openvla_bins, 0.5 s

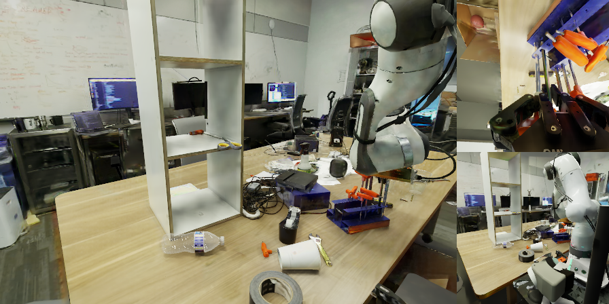R 579 105 867, 38 66 65, -79 -15 60, 9. Camera 536, 0 -96 -28

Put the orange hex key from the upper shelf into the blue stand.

128 128 128 128 128 128 0
